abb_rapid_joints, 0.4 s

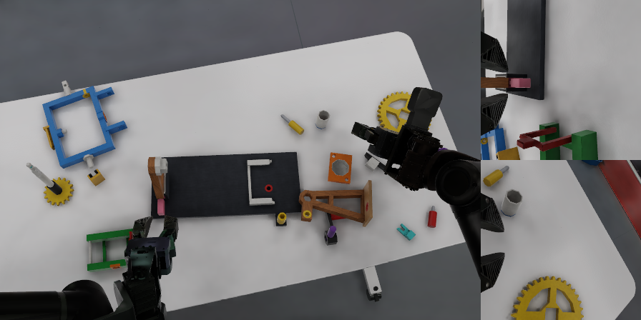R joints -19 -47 10 -87 -93 45 -36, 566 -393 82, 64 3 -77, -32 -89 -31, 26. L joints -84 42 -131 -122 -79 22 -64, 445 97 77, 71 -9 -70, 12 99 0, 27. Camera 149 -28 1099, 36 -7 -93, -18 -98 0
T_ROB_R: MoveAbsJ [-18.9,-47.2,9.8,-87.3,-93.0,44.5,-35.7], vmax, fine, tool0;
T_ROB_R: g_MoveTo 26.1;
T_ROB_L: MoveAbsJ [-84.1,42.0,-130.8,-122.1,-79.5,21.8,-64.3], vmax, fine, tool0;
T_ROB_L: g_MoveTo 27.2;

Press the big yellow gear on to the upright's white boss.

T_ROB_R: MoveAbsJ [-20.3,-50.1,14.0,-84.5,-81.9,41.5,-31.0], vmax, fine, tool0;
T_ROB_R: g_MoveTo 24.8;
T_ROB_L: g_MoveTo 28.5;
